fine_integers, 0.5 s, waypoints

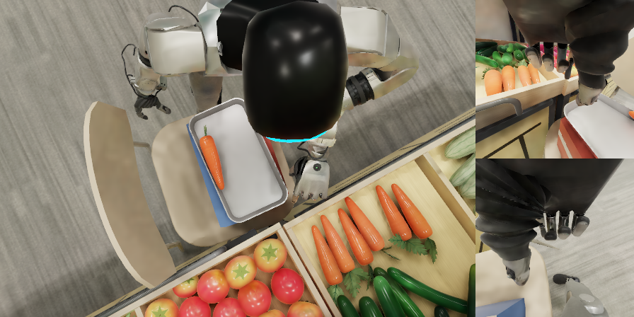R -47 -275 145, 30 55 -78, -1 82 57, 72, tips -17 -65 142, -16 -158 135, 5 -90 98, 16 -93 90, 31 -98 80. L 208 70 307, 12 -25 -96, 98 -9 15, 47, tips -19 77 139, -18 138 134, -3 95 93, 11 100 86, 25 101 78. Camera 230 -67 1159, -11 1 -99, 10 100 0
-4724,-27478,14547,1113,27191,8502,7197,-1668,-6491,14208,-1633,-15804,13533,460,-9043,9849,1635,-9254,9035,3135,-9805,8031,20847,6952,30714,21342,19120,-1119,4695,-1872,7689,13869,-1807,13821,13439,-293,9526,9308,1095,9955,8631,2537,10074,7784

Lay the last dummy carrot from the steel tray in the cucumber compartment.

-4736,-27505,14560,1118,27190,8496,7200,-1675,-6487,14207,-1633,-15803,13533,459,-9043,9848,1635,-9254,9034,3135,-9805,8028,18326,-1545,29331,28192,12487,-352,5014,-1842,7755,13859,-1783,13747,13435,-296,9526,9294,1095,9955,8631,2537,10074,7783
